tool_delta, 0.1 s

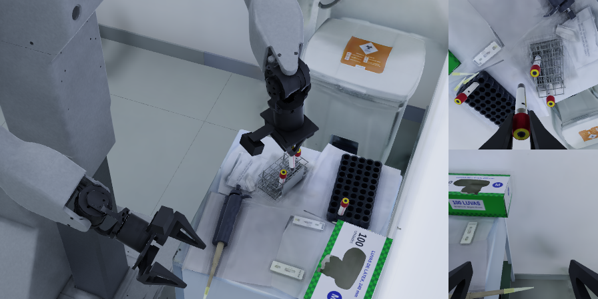R -63 1111 691, 86 38 -33, -36 1 -93, 89. L 135 1066 936, 10 99 5, -57 1 82, 15. Base. Camera 1248, 0 75 66, 100 0 0

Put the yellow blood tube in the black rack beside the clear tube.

R500500500500500500501 L494488502499501494494 B500500500
